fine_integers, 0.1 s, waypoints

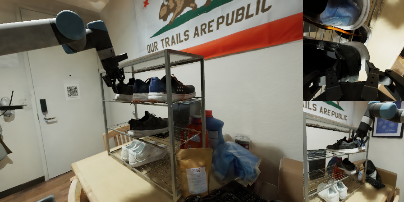R 596 -22 501, 34 11 -93, -89 -29 -36, 49. Camera 222 -645 506, 69 72 -12, 71 -70 -7
59609,-2167,50079,-22864,16648,-3060,4868

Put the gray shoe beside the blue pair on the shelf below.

59329,-2171,50509,-22844,16630,-3095,868
